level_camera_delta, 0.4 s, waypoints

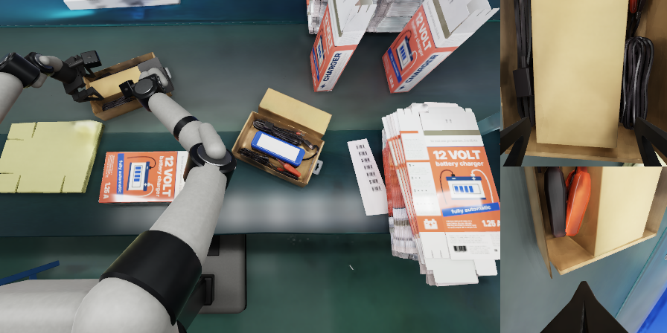R -300 692 496, -14 82 55, -36 -56 75, 0. L -525 700 472, 24 95 18, 42 7 -91, 88. Camera 788, -1 96 26, 100 1 0

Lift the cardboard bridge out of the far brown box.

R496507503501500501500 L499504504500502500501
